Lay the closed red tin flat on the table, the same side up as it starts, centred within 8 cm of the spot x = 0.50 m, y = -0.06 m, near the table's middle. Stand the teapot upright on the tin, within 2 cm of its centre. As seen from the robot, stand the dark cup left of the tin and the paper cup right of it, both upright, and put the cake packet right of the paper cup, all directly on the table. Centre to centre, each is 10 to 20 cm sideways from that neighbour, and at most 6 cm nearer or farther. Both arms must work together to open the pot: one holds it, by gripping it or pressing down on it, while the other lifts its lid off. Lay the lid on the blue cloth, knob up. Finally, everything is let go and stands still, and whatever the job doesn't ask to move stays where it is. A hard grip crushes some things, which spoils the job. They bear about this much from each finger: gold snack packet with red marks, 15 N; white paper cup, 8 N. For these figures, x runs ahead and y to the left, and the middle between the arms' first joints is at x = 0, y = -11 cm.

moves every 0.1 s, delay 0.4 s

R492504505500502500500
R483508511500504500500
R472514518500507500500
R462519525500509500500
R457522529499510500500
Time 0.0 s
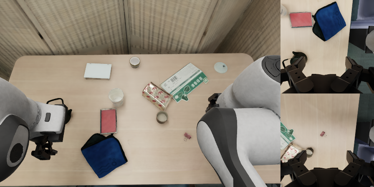C565 R558647289500600500502500400085e563562171 L435649279500600498503498400085e438563163

R467518523499508500500
R467518524499508501500
R466518525499509501500
R461519528500510501500
R467516522500508501500
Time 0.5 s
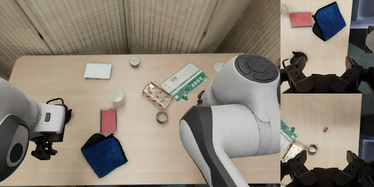C565 R548652294501600500495500400085e562560178 L435649279500600498503498400085e438563163

R465517523499509501500
R463518524499510502500
R459520528500511502500
R466517523500508501500
R465519523499508501500
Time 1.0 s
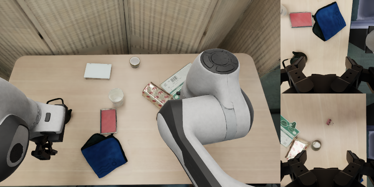C565 R538657301501600500486500401085e559556189 L435649279500600498503498400085e438563163

R463519525499509501500
R460521528500511501500
R467518523500508501500
R466519524500508501500
R466520526500509500500
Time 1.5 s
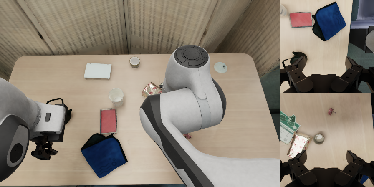C565 R526662308501600500476500403085e557555201 L435649279500600498503498400085e438563163

R462521529500510499500
R469518524500508499500
R467520525500508499500
R466521527500508499500
R463522529500509499500
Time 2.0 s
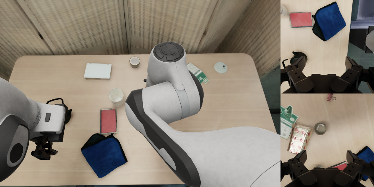C565 R514668315499600500466499406085e555556214 L435649279500600498503498400085e438563163

R469519524500507499500
R467520525501508499500
R466521527501509499500
R461522530501510499500
R468519524501508500500
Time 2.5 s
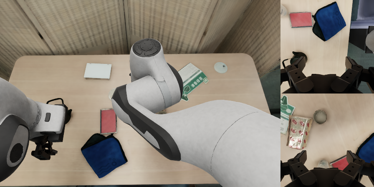C565 R502674322499600499458499409085e552558227 L435649279500600498503498400085e438563163

R466521526501508500500
R465522527501508499500
R464522529501509499500
R469520525501507499500
R473520523500507499500
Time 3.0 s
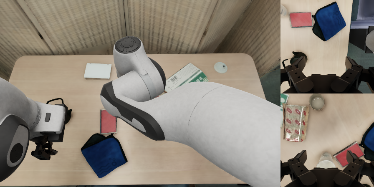C565 R491679328499600499449499414085e549563239 L435649279500600498503498400085e438563163

R479519520500506499500
R482517519500506498500
R485515516500505498500
R488513513500505498500
R490511511500504498500
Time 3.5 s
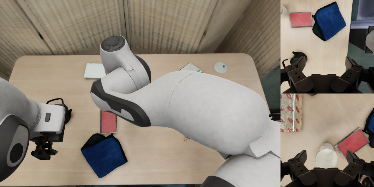C565 R480685334498600499443498418085e545569249 L435649279500600498503498400085e438563163

R494509509500503497500
R496509507501502497500
R498511505500502497500
R498512504500502497500
R499512504500502497500
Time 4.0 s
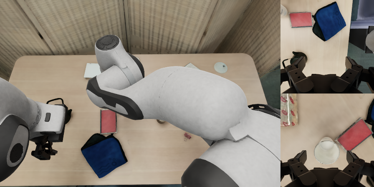C565 R475688338497600499439498421085e542573253 L435649279500600498503498400085e438563163

R499510504501502497500
R499508504501502497500
R500505504
R500504504
R500504504
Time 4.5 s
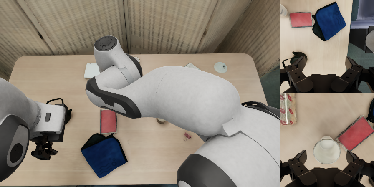C565 R474691339498600499438498422085e541575255 L435649279500600498503498400085e438563163

R500504503
R500504502
R500503501
hold
hold
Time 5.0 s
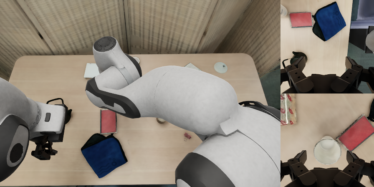C565 R474692339499600499437499422085e540576256 L435649279500600498503498400085e438563163

hold
hold
hold
hold
hold
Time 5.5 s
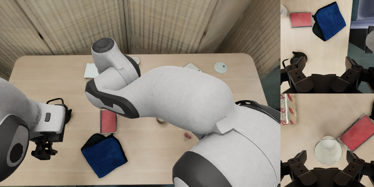C565 R474693340500600500437500423085e539577256 L435649279500600498503498400085e438563163

R497504500
R493509502
R493515503
R493519503
R495517503
R497516504
R497514504
R497513505
R496511505502500502500
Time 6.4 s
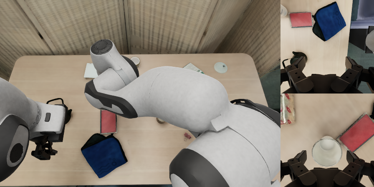C565 R473696339501600499437500422085e538578258 L435649279500600498503498400085e438563163

R497511504502500502500
R497511503502500502500
R498511502502500502500
R498509502502500502500
R497507502503500502500
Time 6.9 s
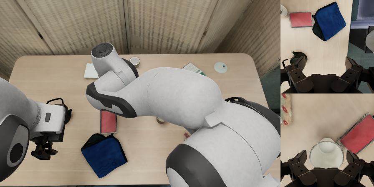C565 R473700339502600498437499422085e538580260 L435649279500600498503498400085e438563163

R497505502503500502500
R497503502503500502500
R498502501
R498502501
R500503500
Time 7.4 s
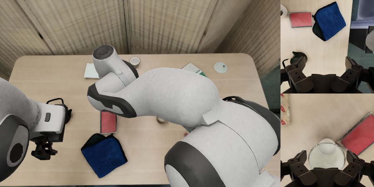C565 R473703339502600498437499422085e537581260 L435649279500600498503498400085e438563163

R501502499
R501501499
hold
R500498499
R500498499
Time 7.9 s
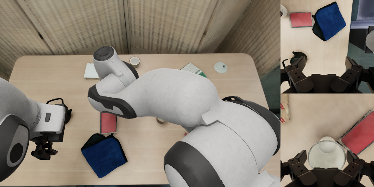C565 R472704340500600500437500422085e537581260 L435649279500600498503498400085e438563163

R501498499
R501498499
R501498499
R501498499
R501498499
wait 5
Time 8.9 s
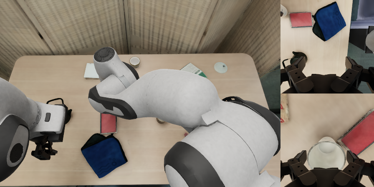C565 R472703340500600500437500422085e537581260 L435649279500600498503498400085e438563163

R500500500499500500479
R500500501499500500479
R500500501499500500483
R500500500499500500492
hold
hold
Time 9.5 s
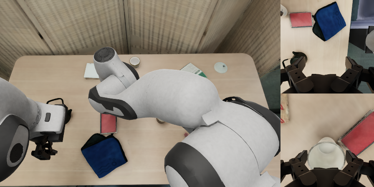C565 R472703339500600500437500422071e537581260 L435649279500600498503498400085e438563163

hold
hold
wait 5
R502491502
R506480502
R510475503
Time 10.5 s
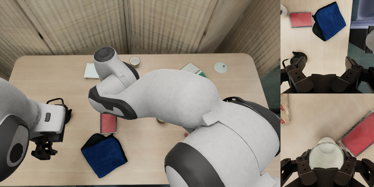C565 R473703339501600500437500422064e537580260 L435649279500600498503498400085e438563163

R513472502
R510477499
R506484496
R502491494
R499496492
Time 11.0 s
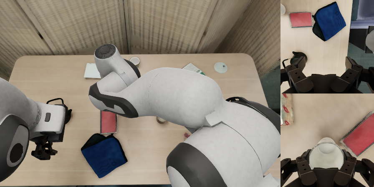C565 R475699341501600500436500423064e538580259 L435649279500600498503498400085e438563163

R499497492
R499497492
R500497494
R501496496
R501497498
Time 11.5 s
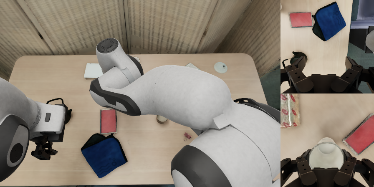C565 R477696342501600500436500423064e540578258 L435649279500600498503498400085e438563163

hold
hold
R499501502
R499502502
R498502502
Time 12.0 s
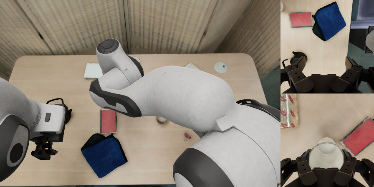C565 R477695340500600499437499422064e540577257 L435649279500600498503498400085e438563163

R498502502
R499501502
R499501502
R499501502
R499501501
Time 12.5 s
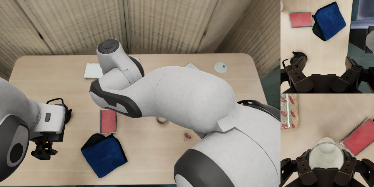C565 R477695340500600499437499422064e540576257 L435649279500600498503498400085e438563163

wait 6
R508501501500501500500
R517501500500502500500
R530502499500506500500
R539503497501508500500
R541501495501509499500
R531498493501507499500
R524499491501506499500
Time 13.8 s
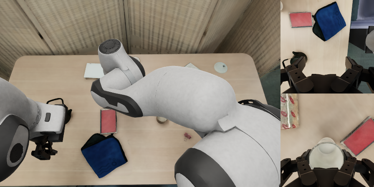C565 R479696341499600499435499424064e541576257 L435649279500600498503498400085e438563163

R518500491501505499500
R516503491501505499500
R515503492501505499500
R512501493501505499500
R510501494501504499500
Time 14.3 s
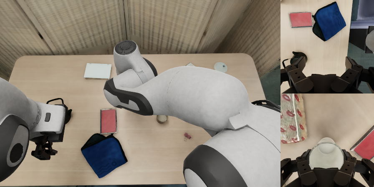C565 R490699341499600499430498429064e544575256 L435649279500600498503498400085e438563163

R507501494501503498500
R506501495501503498500
R505503495501503498500
R505504496501503498500
R504503497501503498500
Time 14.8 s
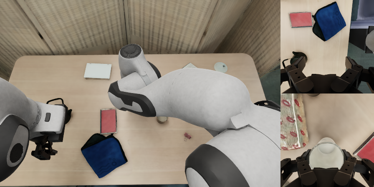C565 R493702340499600499429498430064e545575256 L435649279500600498503498400085e438563163

R504502498501503498500
R503501499501502499500
R503501499
R503501499
R503500498
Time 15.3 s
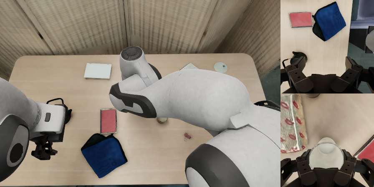C565 R493703339499600499428498430064e545575256 L435649279500600498503498400085e438563163

R503500498
R504500498
R504500498
R503500498
R503500498
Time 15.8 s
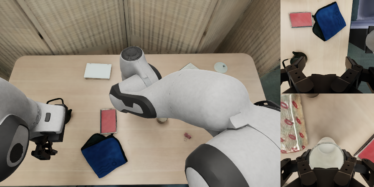C565 R493703339498600499427498432064e545574256 L435649279500600498503498400085e438563163

hold
hold
hold
hold
hold
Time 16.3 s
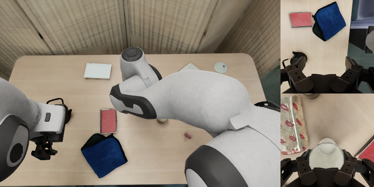C565 R494703339499600499427499432064e545574256 L435649279500600498503498400085e438563163

hold
R499500501500500499521 L504508504502506500500
R499500501500500500521 L508517508504512500500
R499500501500501500518 L513528513504519500500
R498499502500501500509 L516538515503524500500
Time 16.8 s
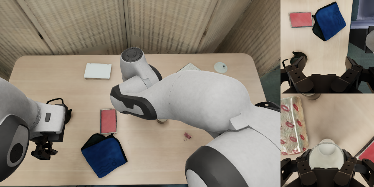C565 R494703339500600500427499432064e545574255 L435649279500600498503498400085e438563163

R498495501 L518543517502526499500
R499492499 L517545519502528499500
R499483499 L517545519501528499500
R500473499 L516545519501528499500
R502460498500502500500 L515541518501526500500
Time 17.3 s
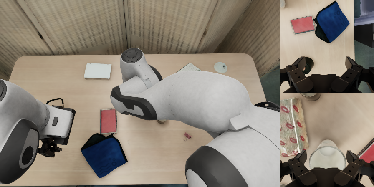C565 R495704338500600499427500432085e545574255 L439656283500600503483503402085e436562166

R504451496499504500500 L513538517501524500500
R505448494498505500500 L511533515501521500500
R517456490497506501500 L510532515501520499500
R529466488497506502500 L510531514501520499500
R539477486497507502500 L511530514501520499500
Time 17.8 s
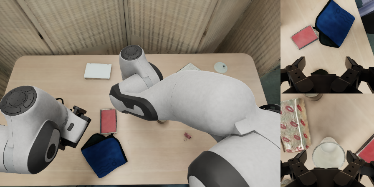C565 R495696340501600502426502433085e546571252 L445670290503600505453506412085e434558179

R547487484497506502500 L512531514501519499500
R549492483496505502500 L513531514501519498500
R548495482497504502500 L513531515500519498500
R547495483497503503500 L515533517500520498500
R546495483498503503500 L516535520500522498500
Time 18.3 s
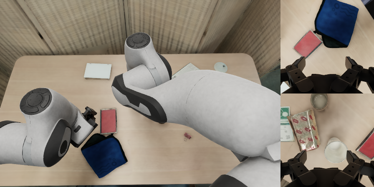C565 R505684340502600503420503440085e550565244 L449680294504600506433508426085e433555191

R534495486499502503500 L514530519500518498500
R526495489500500503500 L514534521500520498500
R518496491500499504500 L515537522500522498500
R509496493500498504500 L516540524501525498500
R503497494500498504500 L516542524501525498500
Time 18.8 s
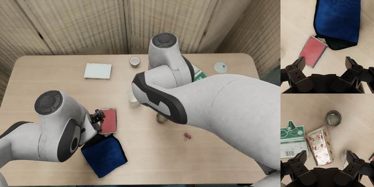C565 R524684337503600500416503446085e554562239 L454690298508599506418510444085e435555204

R499497496500498504500 L512535521500519499500
R496497497500498504500 L510532519500517499500
R496497497500498504500 L509527517500515499500
R496497498500498504500 L509524516501514499500
R498497498500498503500 L508521514501512499500
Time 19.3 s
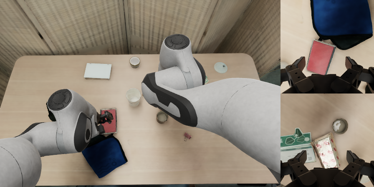C565 R529684335503600500415503447085e556561237 L458701303513599504406514469085e441557219

R499497498 L506519512501509499500
L504515510501506499500
L502514509501505500500
L501513509501504500500
L501514508501504499500
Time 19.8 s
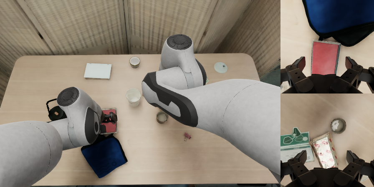C565 R529683335500600500416500446085e556561236 L461708306515599502402515484085e445561229

L501515508500504499500
L500513507500503499500
L500510507
L500507507
L500506507
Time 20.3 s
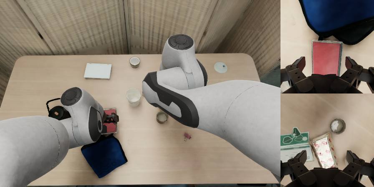C565 R529683334500600500416500446085e556560235 L462711307515599501402515489085e446562232

L500505506
L500505506
L500505505
L500504504
L500502502
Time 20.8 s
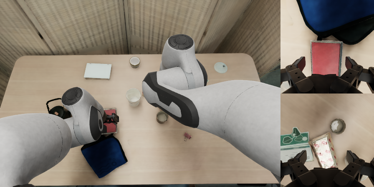C565 R529683334500600500416500446085e556560235 L462712308515599501402515490085e447563235

hold
hold
hold
hold
hold
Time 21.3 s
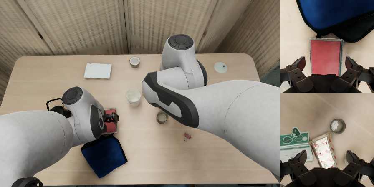C565 R529683334500600500416500446085e556560235 L462714309516599501402516491085e447564236

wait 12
L500500498
L500500498
L499507497
L498513496
L498518497
L498522499
L498520501500502501500
L499516503
L500511504
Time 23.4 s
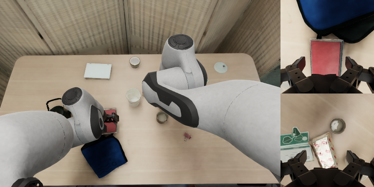C565 R529683334499600500416500446085e556561235 L462714308516599501402516490085e447564237

L501508505
L501507506
L501507506
L500506506
L504505505
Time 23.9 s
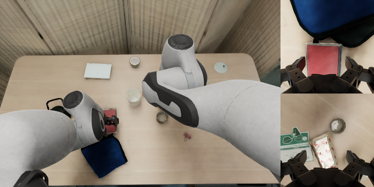C565 R529683334499600500416500446085e556561235 L461718307516599501402516491085e448566239

L507504505
L507502503
L508500502
L509499501
L508499501e497500501
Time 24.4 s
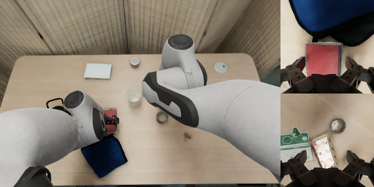C565 R529683334499600500416500446085e556561235 L462719308516599501402516492085e448566240

L506501500500498505500e503501500
L504503500500498509500
L502504500499498514500
L502505499499498516500
L502503500500498512500
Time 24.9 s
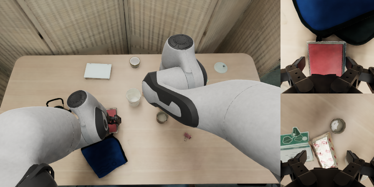C565 R529683334499600500416500446085e556561235 L464719309516599501401516493085e449567241

L502501500500498508500
L499500500500499504500
L496499500500499503500
L496498500500499503500
L497498500
